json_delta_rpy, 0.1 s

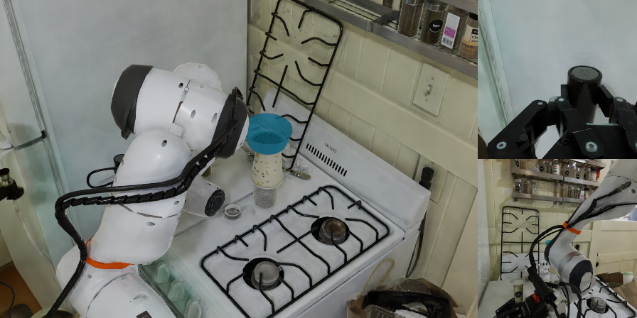R 357 463 113, -3 97 -23, 100 4 2, 39. Camera -265 -505 1084, 57 51 -65, 67 -75 0

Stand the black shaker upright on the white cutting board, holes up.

{"arm": {"position": {"x": -0.1, "y": 0.0, "z": -3.2}, "rotation": {"roll": 0.0, "pitch": -0.2, "yaw": -0.1}, "grip": 0.32}}
